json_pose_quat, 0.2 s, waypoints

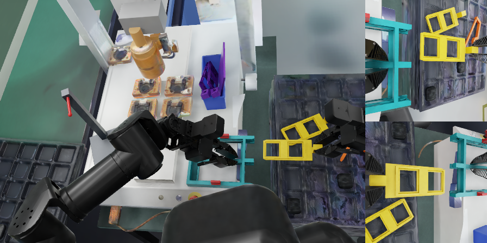R 326 -307 53, 20 49 -85, 93 -37 1, 16. L 378 -78 38, -23 -60 -77, -93 37 -1, 11. Camera -1 -9 967, 50 3 -86, -25 -95 -18
{"right": {"position": [0.326, -0.307, 0.053], "rotation": [0.152, -0.794, -0.541, -0.231], "gripper": 0.016}, "left": {"position": [0.378, -0.078, 0.038], "rotation": [0.279, 0.525, -0.780, 0.195], "gripper": 0.011}}

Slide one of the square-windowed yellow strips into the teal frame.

{"right": {"position": [0.330, -0.296, 0.053], "rotation": [0.154, -0.793, -0.541, -0.234], "gripper": 0.000}, "left": {"gripper": 0.000}}
